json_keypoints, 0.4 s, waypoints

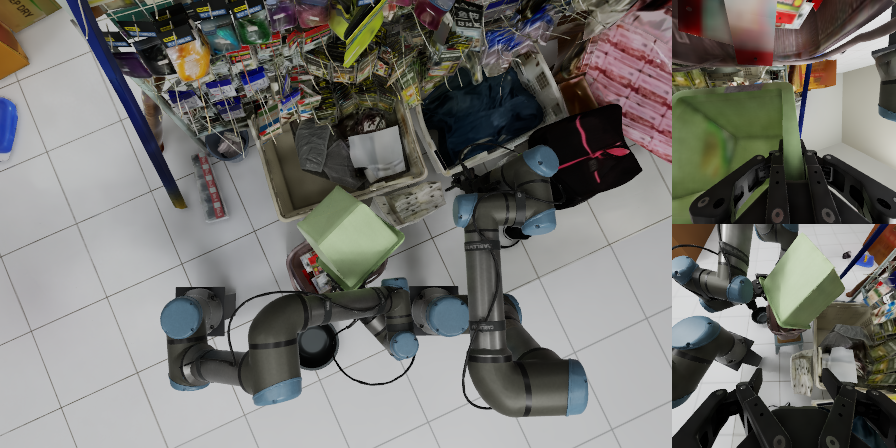R 308 -386 704, -22 48 -85, 92 39 -2, 88. L 124 -52 564, 73 69 4, -69 72 10, 23. Camera 129 -59 2106, 9 0 -100, 0 -100 0
{"right": {"points": [333.8, -442.8, 806.5, 258.2, -406.5, 705.2, 357.4, -364.8, 703.3]}, "left": {"points": [37.0, -134.6, 558.9, 109.4, -36.7, 565.6, 138.9, -67.7, 561.5]}}

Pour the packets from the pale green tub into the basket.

{"right": {"points": [333.6, -442.9, 806.4, 258.1, -406.7, 705.0, 357.3, -365.0, 703.1]}, "left": {"points": [63.3, -84.1, 634.1, 131.3, 15.0, 627.2, 146.7, 2.3, 625.6]}}
